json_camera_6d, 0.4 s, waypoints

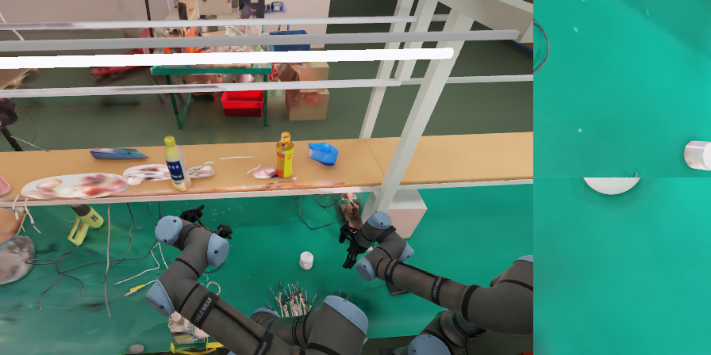R 359 369 1286, -22 68 70, 42 -58 70, 87. L -167 239 1029, 30 33 90, 80 -60 -4, 87. Camera 1286, 0 -72 -70
{"right": {"position": [0.359, 0.369, 1.286], "rotation": [-0.881, -0.447, 0.156, 0.418, -0.580, 0.699], "gripper": 0.087}, "left": {"position": [-0.167, 0.239, 1.029], "rotation": [-0.525, -0.727, 0.443, 0.797, -0.602, -0.043], "gripper": 0.087}}

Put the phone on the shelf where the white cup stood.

{"right": {"position": [0.556, 0.424, 1.264], "rotation": [-0.886, -0.339, -0.317, -0.006, -0.674, 0.739], "gripper": 0.088}, "left": {"position": [-0.167, 0.239, 1.029], "rotation": [-0.524, -0.727, 0.443, 0.798, -0.601, -0.043], "gripper": 0.088}}
